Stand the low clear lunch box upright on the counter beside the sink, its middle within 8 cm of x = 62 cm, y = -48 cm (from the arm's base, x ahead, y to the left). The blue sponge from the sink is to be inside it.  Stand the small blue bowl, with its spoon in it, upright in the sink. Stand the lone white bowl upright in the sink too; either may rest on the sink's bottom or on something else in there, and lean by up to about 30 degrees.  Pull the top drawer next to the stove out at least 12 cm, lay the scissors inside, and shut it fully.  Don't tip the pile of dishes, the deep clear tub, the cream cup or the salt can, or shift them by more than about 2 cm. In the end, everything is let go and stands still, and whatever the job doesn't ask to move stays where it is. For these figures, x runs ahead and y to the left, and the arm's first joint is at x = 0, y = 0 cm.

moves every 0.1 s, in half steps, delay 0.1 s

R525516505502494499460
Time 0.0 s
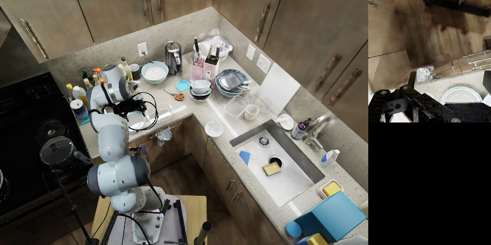C556 R439767433522597486405518476088e446697325

R549532508504490498460
R574546513507486496460
R590552512509484495471
R592550508509482495481
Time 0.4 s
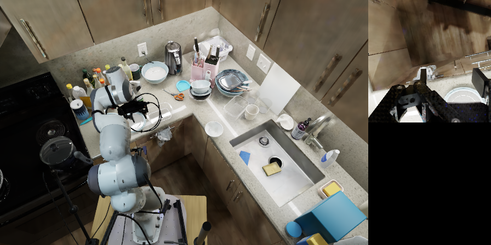C556 R445771435523597488406519473058e446697325

R590546505509480495491
R590544503511480494500
R585542503511480494500
R585544503511480494500
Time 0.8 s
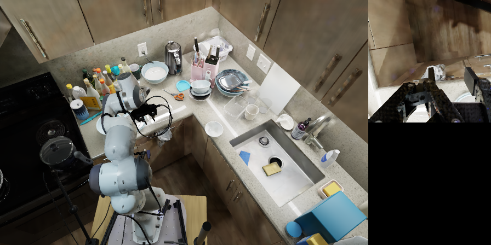C556 R457779438525596493408521466044e448697324

R586544505511480494500
R584544506511480494500
R586544505512480496500
R586544505512480496500
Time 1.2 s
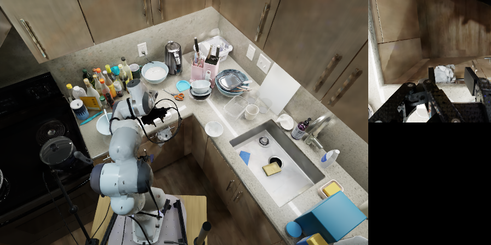C556 R469787440527596499412525460044e449697323

R584542506511480494500
R584542506511480494500
R585544507509480495500
R582544509509480495500
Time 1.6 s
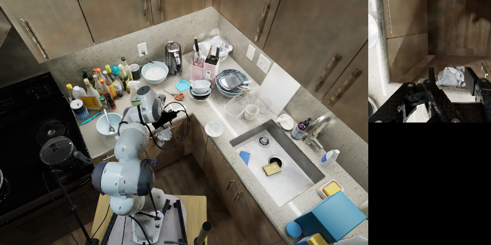C556 R482794441528596506416528454044e450697323

R585548512508480494500
R586550514508480494500
R583550516508482494500
R585550516508482494500
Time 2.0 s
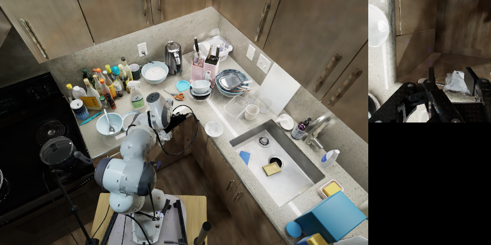C556 R493801442529595512421531448044e452697325

R585550516508480494500
R585550516506480495500
R585550516506480495500
R588552517506480495500
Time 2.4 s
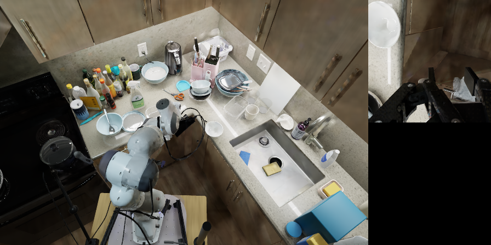C556 R505809444530594518426535443044e454697331

R586550518508480494500
R586552518508480494500
R586552518508482494500
R584550517507482496500
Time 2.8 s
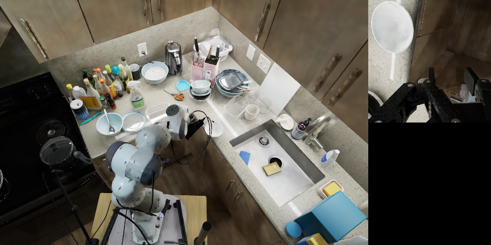C556 R517817446530592524432539438044e457698339

R585550521507482496500
R589550523508482494500
R593548526508482494500
R588548526507484492500
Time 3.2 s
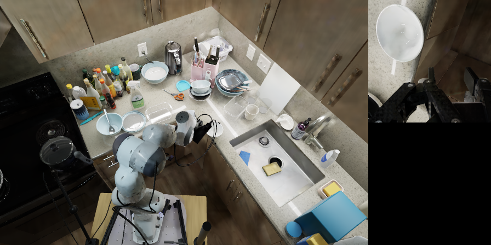C556 R528824447528591530438541434044e461701349

R579546526505484493500
R567540528505486493500
R557532527504488495500
R547522525504492495500
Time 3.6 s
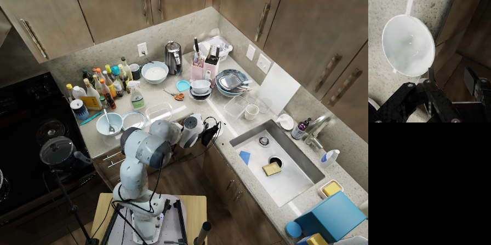C556 R538832448528590534443544431044e466705358

R536518522505494497500
R526516520504496498500
R519516519
R516516518
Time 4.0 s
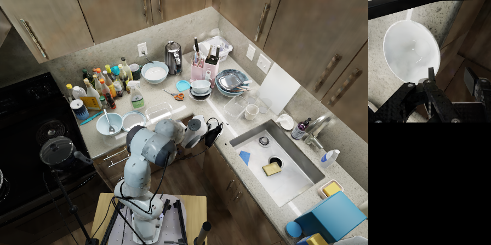C556 R542835449528589536445545430044e470707361

R516514518
R516514518504496498500
R518512518
R516506514
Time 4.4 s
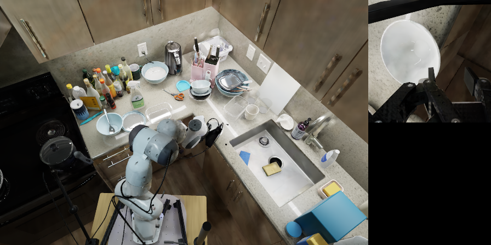C556 R543838450527589536446545429044e472709363

R515502512
R511498512
R511496512
R509494513
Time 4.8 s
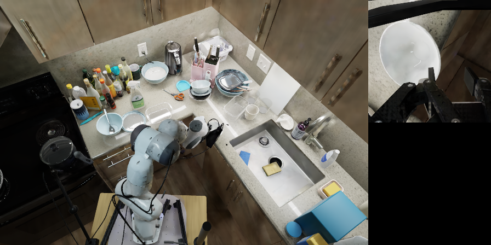C556 R544839451527589536446545429044e474709363

R511494512
R509496509
R507500505
R504502503
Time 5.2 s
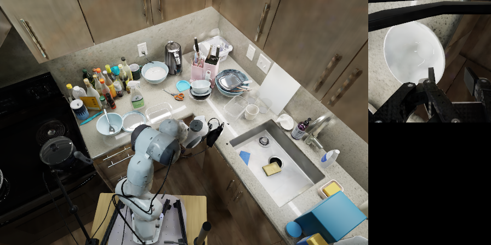C556 R545838452528589537447546429044e474710363

hold
hold
hold
hold
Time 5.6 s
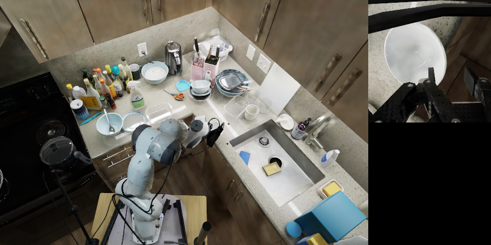C556 R545839452528589537447546429044e475710364

hold
R508518507
R515534512
R517536511
R519544515500502500500
R518542518
R516538518
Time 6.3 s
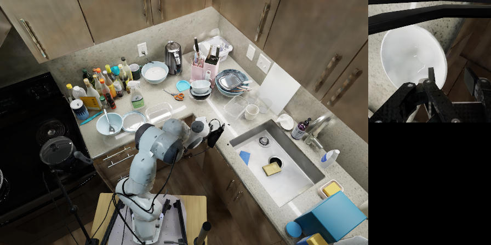C556 R547844453528589537447546429044e478713367

R513530516
R512526514
R511522512
R508518511
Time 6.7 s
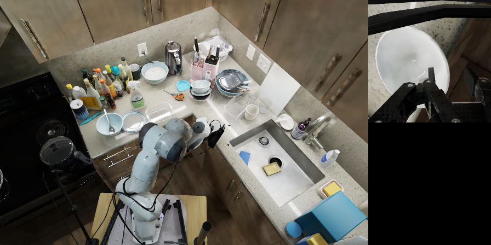C556 R548848455528589537446546430044e481716370

R508518511
R508518511
R507516510
R505510506
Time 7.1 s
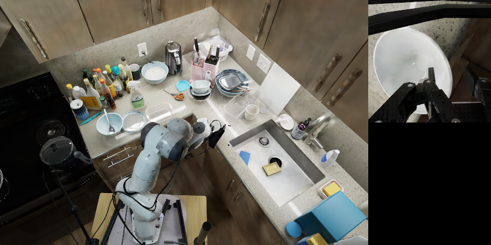C556 R549851456528589537446546430044e482718372

R503506505
R502502504500500500460
R501500502500500500460
R501500502500500500460
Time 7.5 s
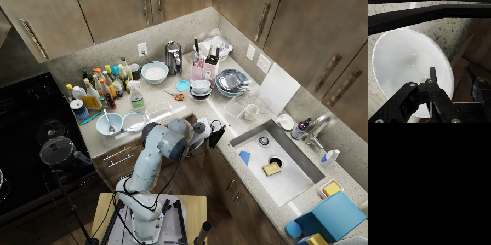C556 R550852457528589537446546430035e483719372

R500500500500500500470
R500500500500500500481
R500500500500500500491
hold
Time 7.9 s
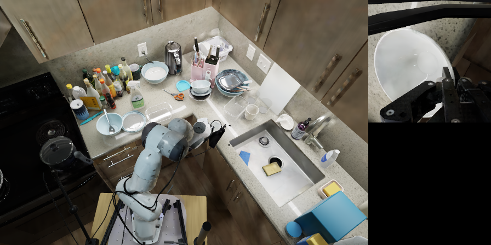C556 R550851457528588537446547430005e483719372

hold
hold
hold
hold
hold
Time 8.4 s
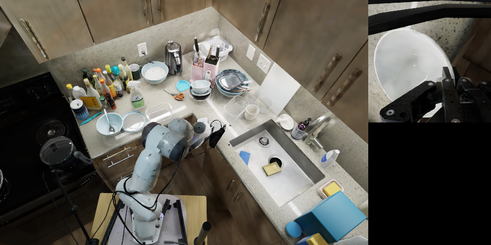C556 R550851457528588537447547430005e483719372

hold
hold
hold
hold
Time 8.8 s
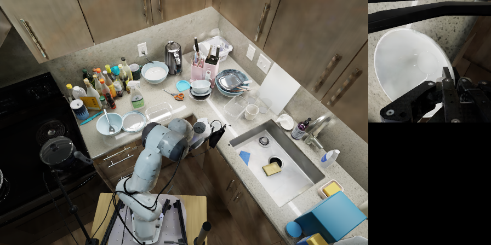C556 R550851457528588537446547430005e483719372

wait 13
R497472499
R497440499
R512398496
R529358494501502497496
R558362490503506496496
R578384486504508495496
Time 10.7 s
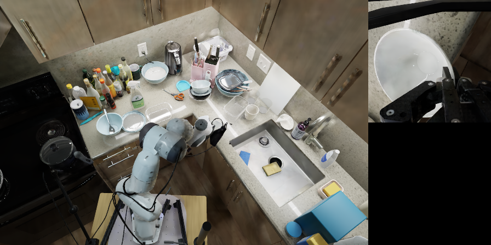C556 R552844456526590536445544429005e481716369

R586418487503508496496
R597450488503508496496
R604468491502506495496
R608476495502504495496
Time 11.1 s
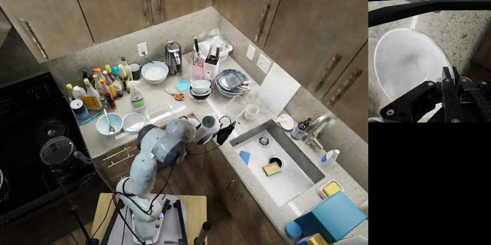C556 R561835453527590535441544432005e480712364

R613482500503504494496
R615484503503504494496
R614484506503504494496
R615484508503504494496
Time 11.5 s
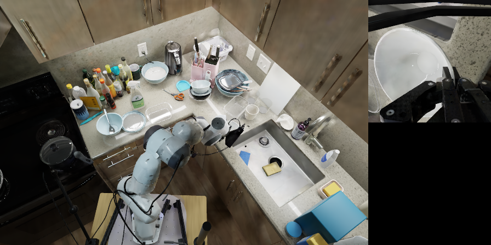C556 R576835448529590532438543435005e486715364

R616482510503502494496
R615480508503502494496
R616480507503502494496
R619480508503504494496
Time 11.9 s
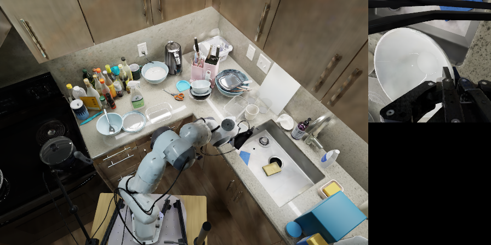C556 R590836445530590531435543437005e493720365

R617480509503504494496
R617480509503504494496
R619482508502502495496
R619480508501502493496
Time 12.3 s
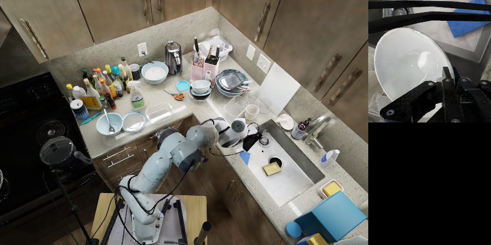C556 R602836442531590530432543440005e499725365

R621480507503502492496
R623480506503504492496
R621482507503502492496
R621488507501502493496
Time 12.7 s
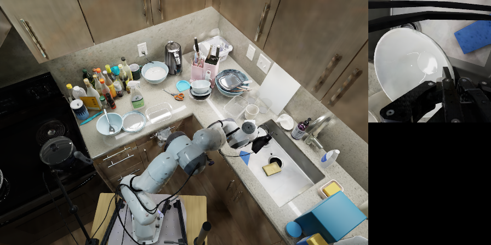C556 R618837439531591529429542443005e506734365

R620496509501502493496
R618500510503502492496
R606520512502502490496
R595538513502502490496
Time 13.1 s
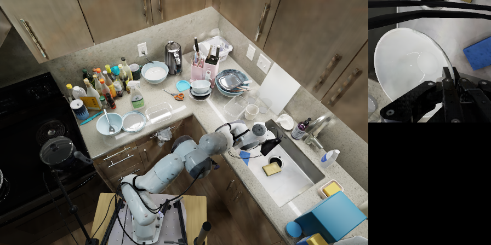C556 R630839436531591527427541445005e512743365

R579542517502502490496
R559552523502500490496
R545558526502500490496
R534550527502498490496
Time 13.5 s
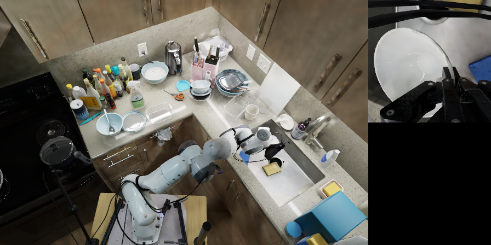C556 R640851433532591526426541446005e518757366

R527552526503498489496
R523552526505498488496
R523546526505498488496
R521550527505498488496
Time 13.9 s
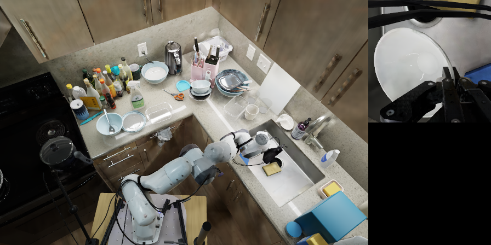C556 R640865432531592525426539446005e520767366

R521554527507498487496
R522548529507498487496
R519548528506498486496
R519542528506498486496
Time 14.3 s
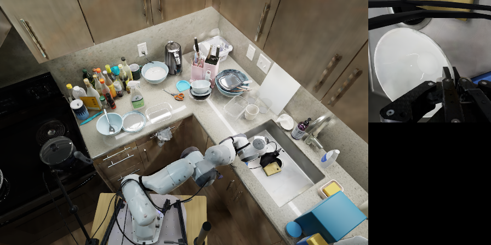C556 R639876432530592524425539446005e521774367

R520524530506498486496
R518516529507496487496
R518506529507496487496
R518502529507496487496
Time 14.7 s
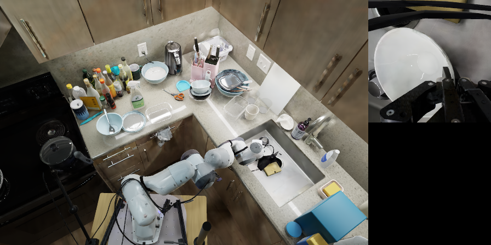C556 R637887431531592524425539446005e521782367

R519492528507496487496
R517492527505496488496
R513496525505496488496
R510502524503496489496
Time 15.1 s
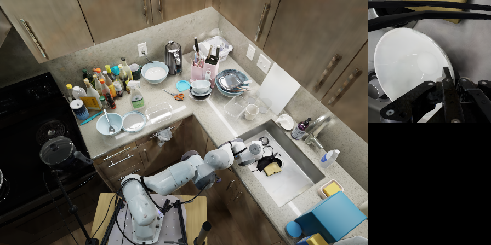C556 R638889431532591525425540447005e521784366

R507508521504496491496
R504512521503496492496
R501516520503496492496
R500516518503496492496
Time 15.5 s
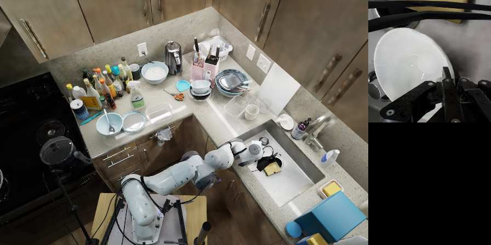C556 R638889431533591526426542448005e521785366

R500514518502496495496
R498514517502496495496
R498514517500494496496
R497514515500494496496
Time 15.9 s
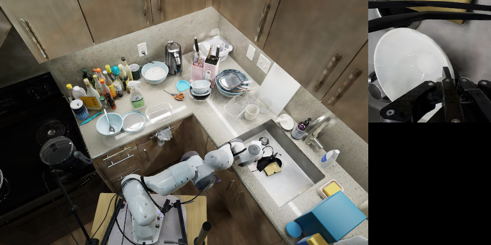C556 R639889432534590526426543448005e521786366

R497514515500496496496
R495514516500496496496
R495514516500496496496
R495514516500496496525
R495512516500496496525
R497512515500496496522
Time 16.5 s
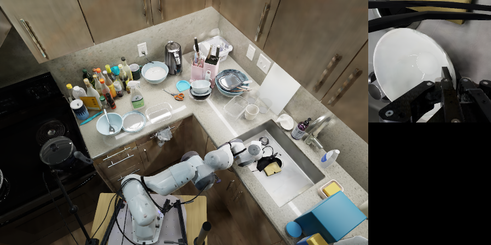C556 R639890431534590526426543448012e521787366

R503496519502496495512
R507456519503496494500
R506426515502496495500
R501404506
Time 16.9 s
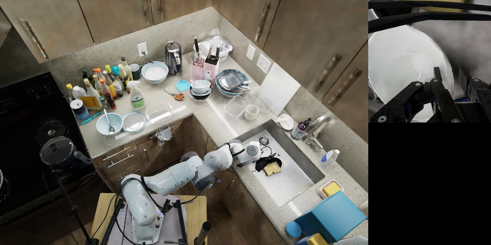C556 R638892433535590527428544447030e521787367

R493392495
R484378490
R477370487
R470356486
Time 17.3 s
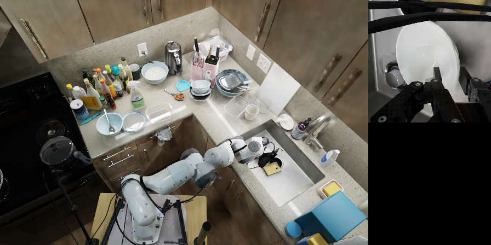C556 R641878435538588528429547448030e521778367

R463344485497500506500
R435352491498508513515
R408362496499514519515
R383400500499520521511
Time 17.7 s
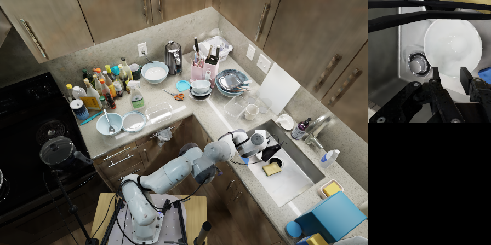C556 R640857438539587529429549449038e519762367

R371434500499526523500
R371462491498528522500
R373476485498530522500
R376480483499530521500
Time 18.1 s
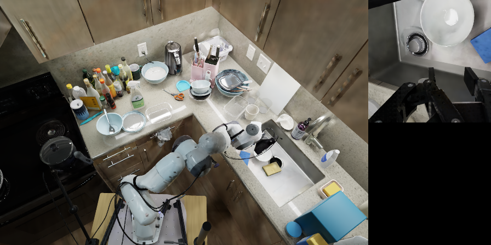C556 R629848444535589528422545455044e513748369

R385478483501530520500
R386474485503532519500
R387472487505532518500
R388472489504532516500
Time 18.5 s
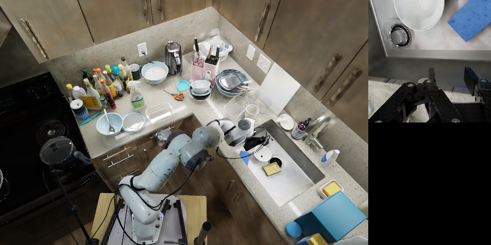C556 R614847447531592525414538465044e506740372

R389472490504532516500
R387472491504532516500
R391472489506532515500
R391472489506532515500
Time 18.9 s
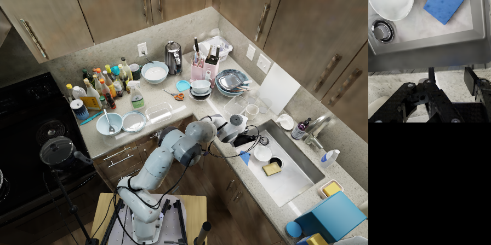C556 R598846452527594523407532479044e498733375

R392472489506534515500
R397472488506532515500
R395472489506532515500
R393472490507532517500
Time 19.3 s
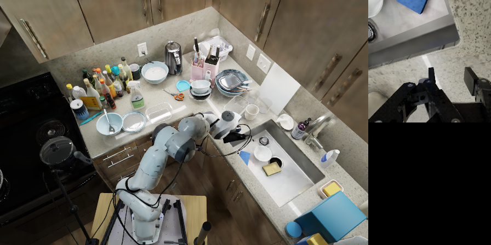C556 R584845456524595522404526492044e491728376

R395472489505532518500
R394472488505532518500
R392474489505534518500
R394474488505532518500
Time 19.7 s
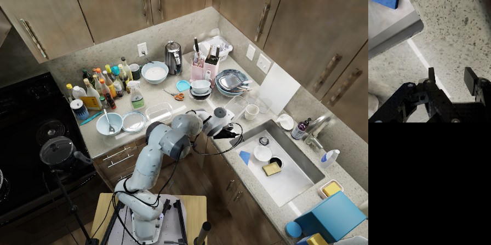C556 R571843461520595523402520505044e485724377

R392474489503532519500
R392474489503532519500
R396474487503532519500
R396474487500534518500
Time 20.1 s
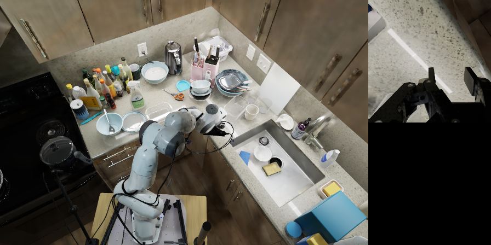C556 R558842465518596523402514517044e479721377

R395474485499534519500
R398476486498532517500
R398476486498532517500
R398476486498534517500
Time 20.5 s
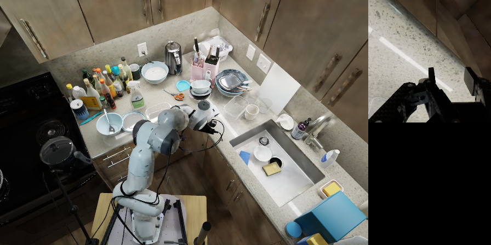C556 R543840470514597522405507531044e472718377

R401476484496532518500
R401476484495532516500
R404476485495532516500
R408476483495532516500
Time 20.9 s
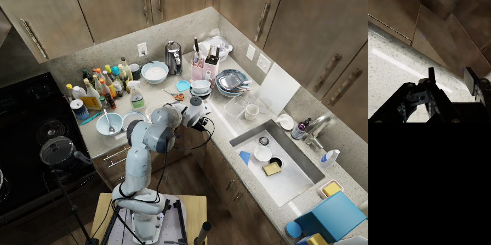C556 R528839475510597520410500544044e467716377

R406478484495532516500
R407478486495532516500
R410478484494532514500
R408478485494532514500
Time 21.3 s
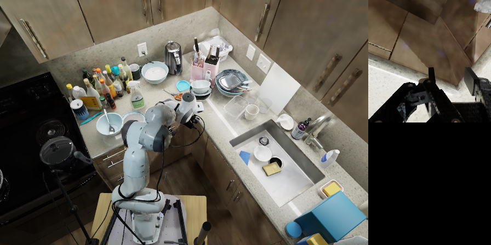C556 R516838478507598519416495554044e463715377

R409476486494532514500
R411476485494532514500
R412476487494532514500
R411476490495532516500
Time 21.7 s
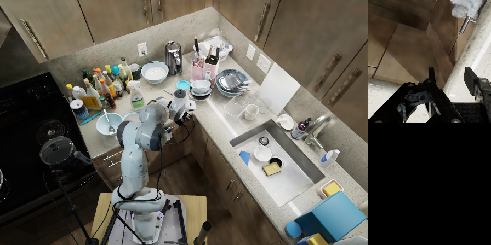C556 R502837482503598518425491565044e458714377

R414478491495532516500
R413476494495532516500
R410476500495532516500
R411476502496532518500
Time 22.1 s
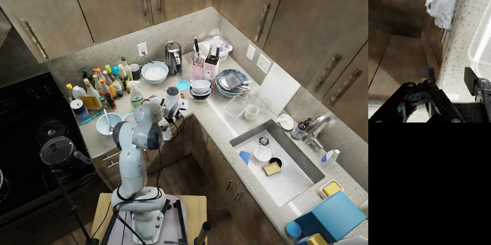C556 R489835485501599517435488575044e454714377

R413480502496530518500
R423484500496528518500
R433486497495526516500
R445488495496522513500
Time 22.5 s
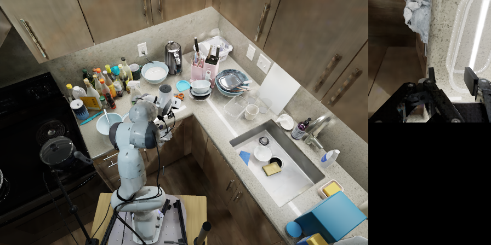C556 R475834489497599517446484583044e451714377

R458490493495518512500
R470500491497516511500
R478508489496512509500
R485512490496510509500
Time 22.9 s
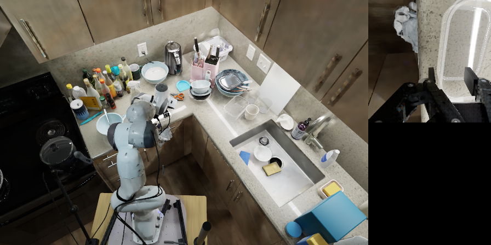C556 R468833490496598517452483586044e449714377

R488516490496510509500
R487516493497510508500
R488516495497508506500
R489512497498508505500
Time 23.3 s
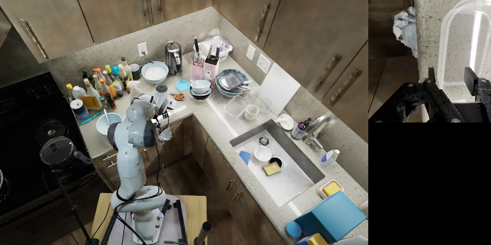C556 R467836490494599516454483587044e449715378

R494506497498508505500
R495500496500508504500
R497496495500508504500
R496496493500506504500
